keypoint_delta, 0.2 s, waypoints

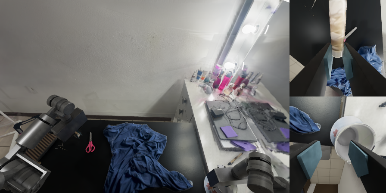R 336 693 146, -1 100 0, 100 1 9, 48. L -360 701 377, 1 100 1, 50 -1 87, 16. Base. Camera 821, 1 72 69, 100 -1 0

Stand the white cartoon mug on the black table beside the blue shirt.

R503501500496500498505500499 L500500500492500486508500514 B500500500
